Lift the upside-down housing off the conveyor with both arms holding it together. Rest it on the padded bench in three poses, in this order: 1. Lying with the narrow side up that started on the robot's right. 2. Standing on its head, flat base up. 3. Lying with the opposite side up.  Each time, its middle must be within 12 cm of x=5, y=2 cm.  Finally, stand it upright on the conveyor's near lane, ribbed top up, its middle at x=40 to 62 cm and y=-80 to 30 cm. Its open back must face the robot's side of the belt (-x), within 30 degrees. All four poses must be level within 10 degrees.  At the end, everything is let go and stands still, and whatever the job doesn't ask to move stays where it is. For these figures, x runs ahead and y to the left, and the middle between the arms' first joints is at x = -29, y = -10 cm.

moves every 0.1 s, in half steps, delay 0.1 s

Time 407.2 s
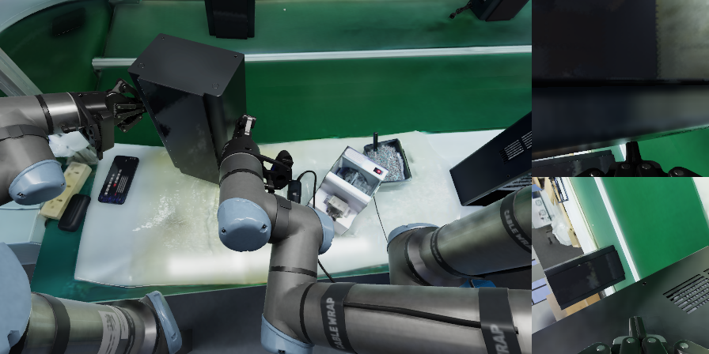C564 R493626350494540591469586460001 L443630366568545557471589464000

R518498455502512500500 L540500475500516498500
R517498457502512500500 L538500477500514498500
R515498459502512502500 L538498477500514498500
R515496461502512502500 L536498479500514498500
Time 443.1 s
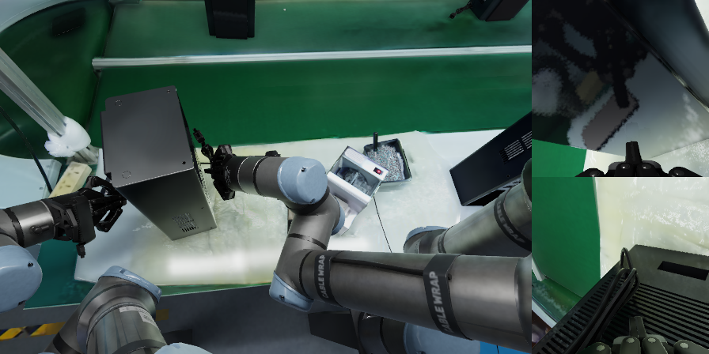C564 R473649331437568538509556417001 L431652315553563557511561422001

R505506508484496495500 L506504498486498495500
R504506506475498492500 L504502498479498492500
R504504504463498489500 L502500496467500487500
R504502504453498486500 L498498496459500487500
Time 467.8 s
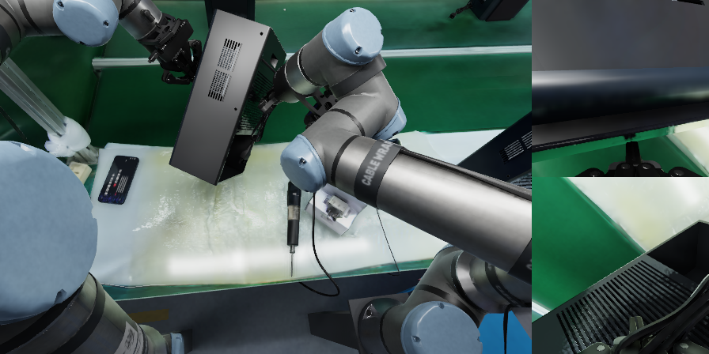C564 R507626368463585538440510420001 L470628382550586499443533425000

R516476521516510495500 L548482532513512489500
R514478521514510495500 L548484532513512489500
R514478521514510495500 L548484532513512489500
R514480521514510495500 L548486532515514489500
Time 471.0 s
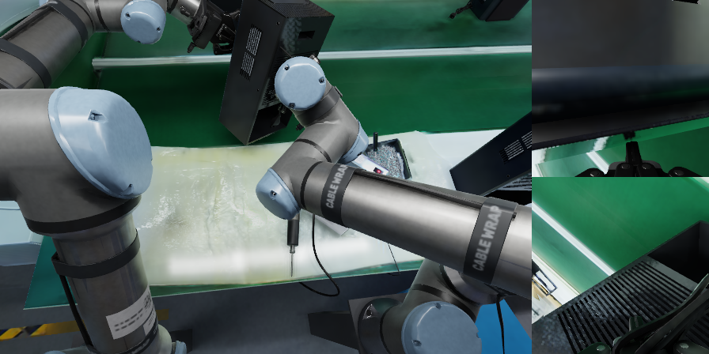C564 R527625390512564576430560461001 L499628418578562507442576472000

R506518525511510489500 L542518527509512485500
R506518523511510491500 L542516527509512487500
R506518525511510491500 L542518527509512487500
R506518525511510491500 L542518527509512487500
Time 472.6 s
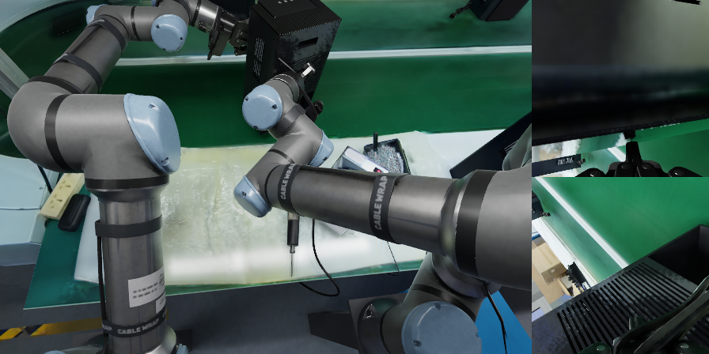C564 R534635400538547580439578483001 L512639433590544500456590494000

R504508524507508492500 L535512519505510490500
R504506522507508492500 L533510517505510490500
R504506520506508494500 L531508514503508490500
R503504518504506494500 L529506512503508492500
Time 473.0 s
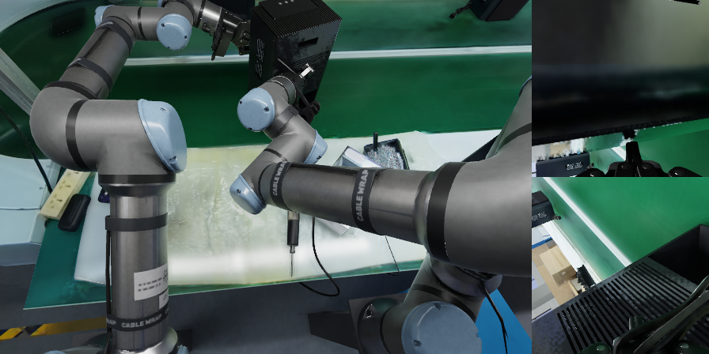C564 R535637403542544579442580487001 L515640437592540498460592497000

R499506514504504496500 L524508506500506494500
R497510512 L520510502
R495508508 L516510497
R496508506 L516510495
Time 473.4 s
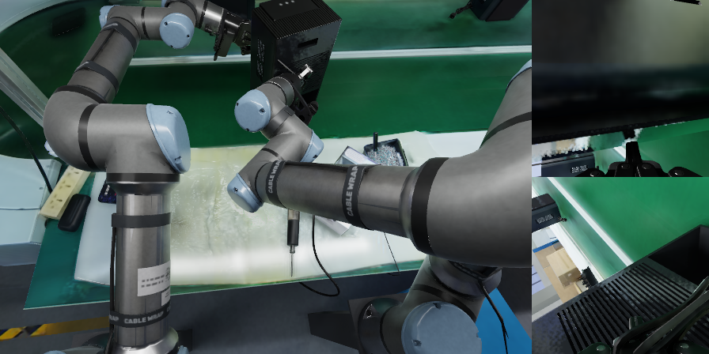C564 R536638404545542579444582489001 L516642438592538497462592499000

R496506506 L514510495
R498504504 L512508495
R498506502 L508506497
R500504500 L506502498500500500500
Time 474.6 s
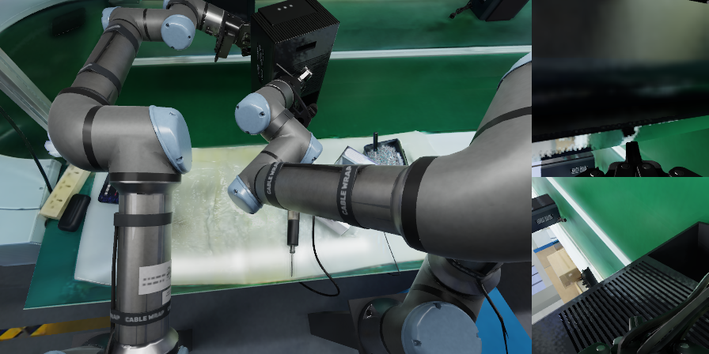C564 R536640404545542579443582489001 L516643439592538496462593499001

R503504490 L493506508
R503502492 L494506506
R503500492 L494504506
R503498492 L493504508
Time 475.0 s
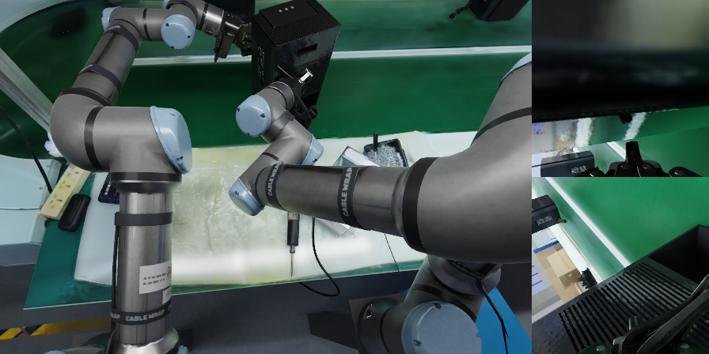C564 R536641403545542579443582489001 L516644439592538496462593499001

R503498492 L493502508
R503498492 L493502508
R503498492 L495502508
R502498494 L496502506
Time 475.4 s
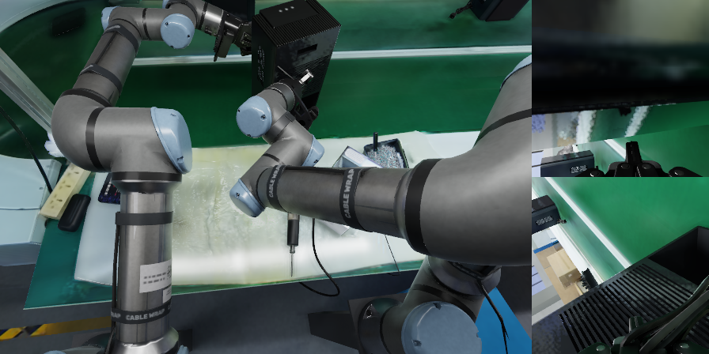C564 R537641402545542579443582489001 L515644440592538496462593499001

R502498494 L496502504
R502498496 L496502504
L496502502
hold
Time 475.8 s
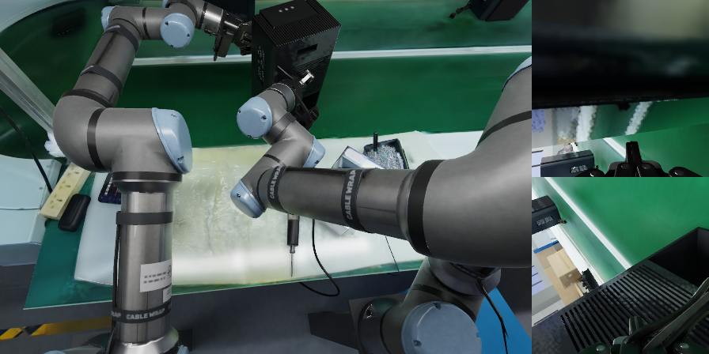C564 R537641402545542579443582489001 L515644440592538496462593499001

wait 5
R500500498 L498498500
R502498494 L494498500
R505496488498500500514 L486496497500498500514
R507494485498500498506 L480492496
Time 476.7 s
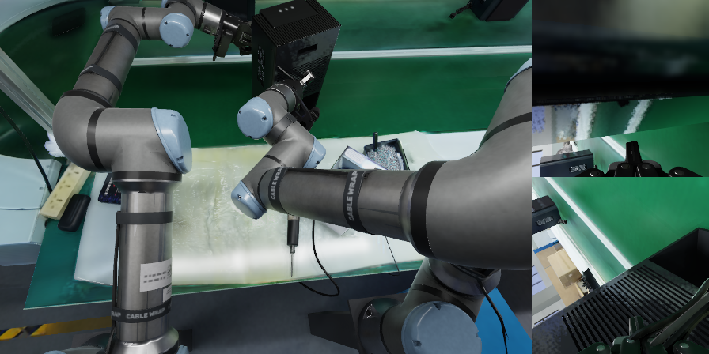C564 R537640401545542579443581489001 L514644441592538496462592499001

R512492479498500498512 L472488496500498500508
R514490475498500500512 L468482496500500500508
R514486471500500500506 L464482495500500500505
R516484471500500500513 L462480493
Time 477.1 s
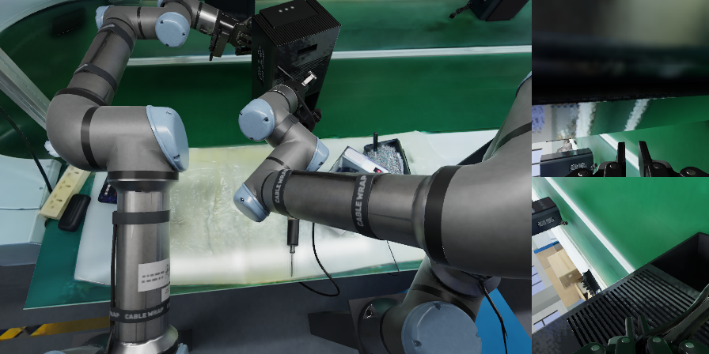C564 R539639399545542579443582489013 L511643440592538497462592498012

R516482471500500500515 L461476491500500500509
R516480471500500500514 L461474489502500500511
R514476473500500500515 L463474487500500500517
R514474475500500500514 L463472485500500500515
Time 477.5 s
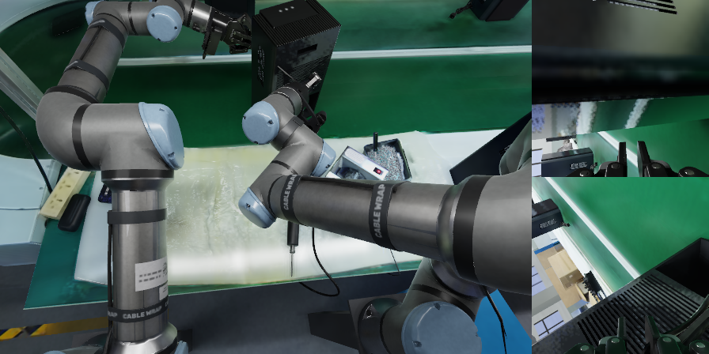C564 R540637395545542579443582489027 L506641439592538497462592498017

R512472475500500500515 L465472485500500500520
R512472477500500500515 L465470485500500500516
R512470477500500500516 L467470485500500500521
R512470479500500500515 L467468483502500500517
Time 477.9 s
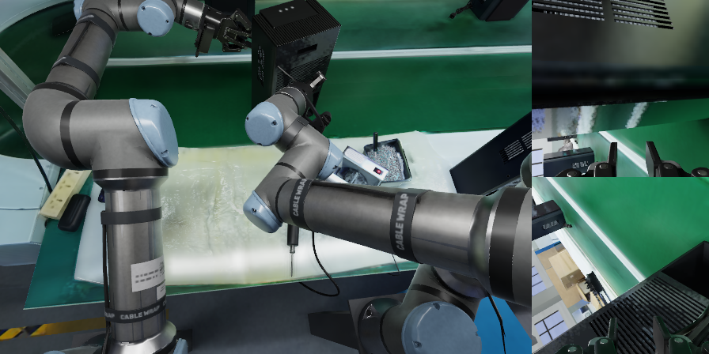C564 R542633392545542579443581489042 L502638437592538497462592498033

R512468479500500498515 L467468483502500500521
R512468479500500498515 L467468483502500500517
R512468479500500498515 L467468483500500500521
R512468479500500500515 L467468483500500500517
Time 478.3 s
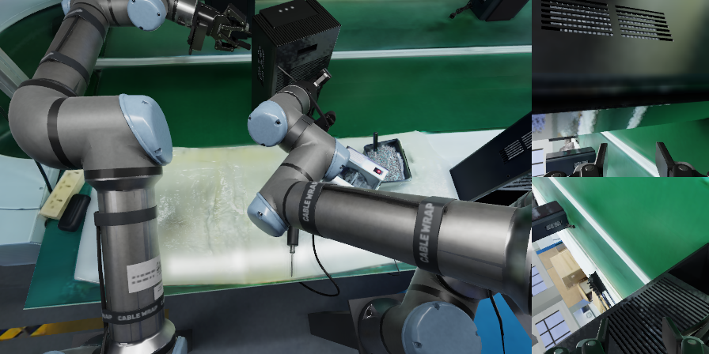C564 R543629390545542579443582489057 L498635436592538497462592498049

R512468479498500500516 L467468483500500500521
R512468479498500500515 L467468483500500500517
R512470479498500500516 L467468483500500500521
R512470479500500500515 L467470483500500500517
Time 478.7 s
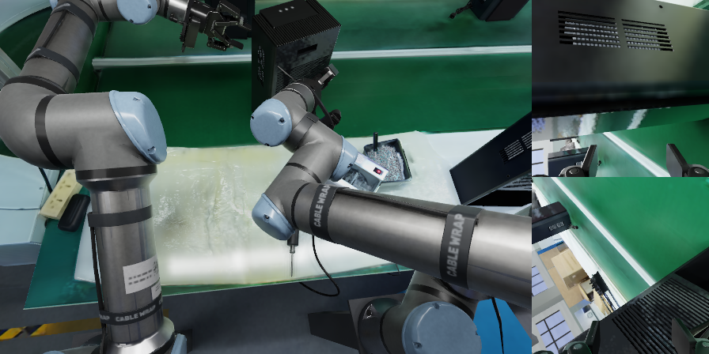C564 R544626388545542579443582489069 L494632434592538497462592498064

R510472481500500500513 L469472486500500500519
R509474483500500500512 L473474486500500500514
R507478487500500500509 L477476488500500500514
R507482489500500500508 L481480488500500500510
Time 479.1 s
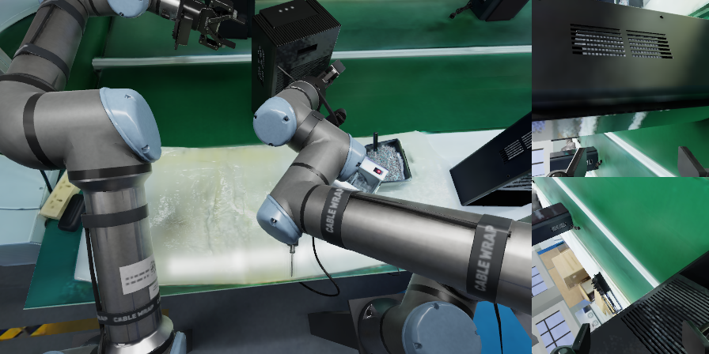C564 R546622385545542579443582489085 L490628432592538497462592498082

R505488492 L487484493500500500506
R504492494 L492488495
R502496496 L496492498
L498494498
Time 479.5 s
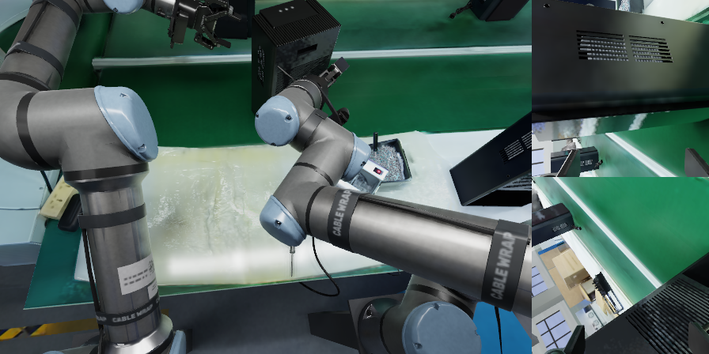C564 R546620384545542579443582489088 L489627431592538497462592498088

L500494498
L500494498
hold
hold
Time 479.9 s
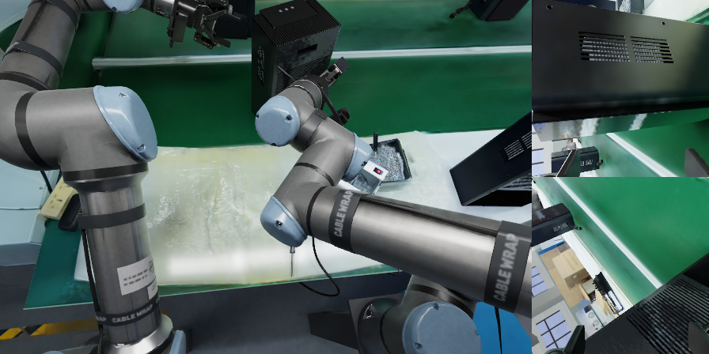C564 R546620384545542579443582489088 L489626431592538497462592498088

hold
hold
hold
hold
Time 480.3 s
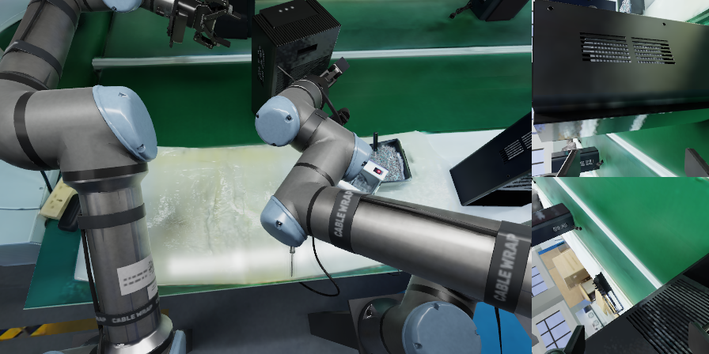C564 R546620384545542579443582489088 L489626431592538497462592498088

hold
hold
hold
hold
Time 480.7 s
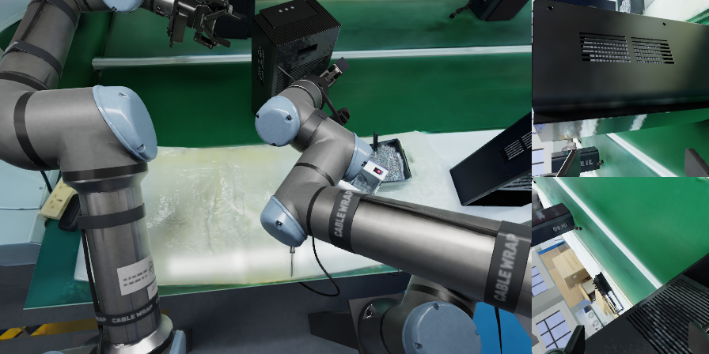C564 R546620384545542579443582489088 L489626431592538497462592498088

hold
hold
hold
hold
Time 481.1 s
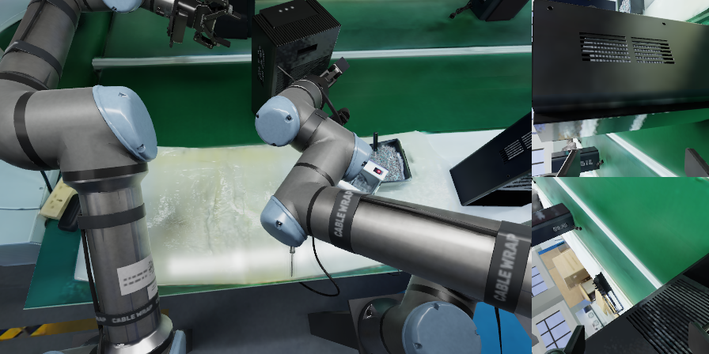C564 R546620384545542579443582489088 L489626431592538497462592498088

done
